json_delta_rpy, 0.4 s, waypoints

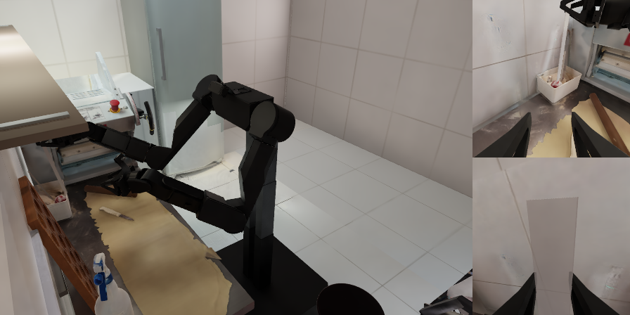R 681 -282 326, 96 28 0, 28 -94 -19, 36. L 528 -67 220, 66 -73 -17, -73 -68 9, 44. Camera 733 1026 867, -50 -72 -48, -82 57 0

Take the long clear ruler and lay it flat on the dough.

{"right": {"position": {"x": -33.9, "y": 39.7, "z": -8.2}, "rotation": {"roll": -0.4, "pitch": 0.5, "yaw": 5.3}, "grip": 0.34}, "left": {"position": {"x": 17.4, "y": -51.6, "z": -5.4}, "rotation": {"roll": 0.3, "pitch": 1.6, "yaw": -3.3}, "grip": 0.43}}
